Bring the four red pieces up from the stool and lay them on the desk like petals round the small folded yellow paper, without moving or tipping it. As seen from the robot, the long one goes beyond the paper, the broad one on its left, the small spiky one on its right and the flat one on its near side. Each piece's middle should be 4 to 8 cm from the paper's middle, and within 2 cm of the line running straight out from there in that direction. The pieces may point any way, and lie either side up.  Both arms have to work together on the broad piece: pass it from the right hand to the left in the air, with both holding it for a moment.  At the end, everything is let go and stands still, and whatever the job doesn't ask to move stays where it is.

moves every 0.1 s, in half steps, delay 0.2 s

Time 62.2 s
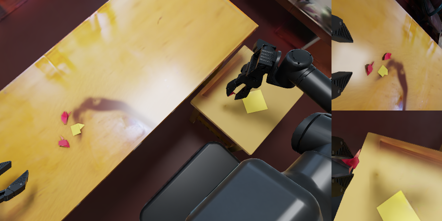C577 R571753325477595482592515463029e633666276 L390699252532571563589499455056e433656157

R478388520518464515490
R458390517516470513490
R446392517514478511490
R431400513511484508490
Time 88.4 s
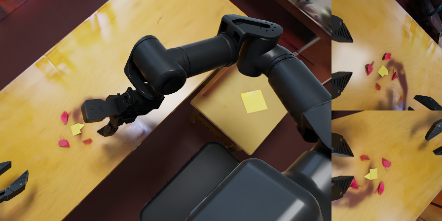C577 R449699285443581488474496596037e558648321 L390699252532571563589499455056e433656157

hold
hold
hold
hold
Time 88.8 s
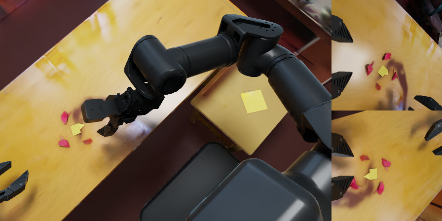C577 R449699285443581488474496596037e558648321 L390699252532571563589499455056e433656157

hold
hold
hold
hold
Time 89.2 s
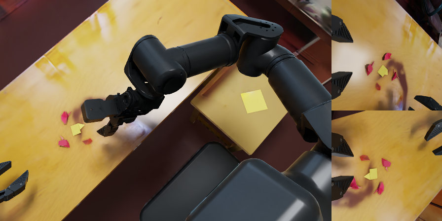C577 R449699285443581488474496596037e558648321 L390699252532571563589499455056e433656157

hold
hold
hold
hold
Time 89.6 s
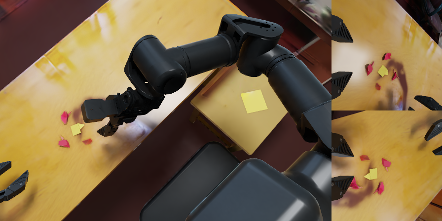C577 R449699285443581488474496596037e558648321 L390699252532571563589499455056e433656157

done
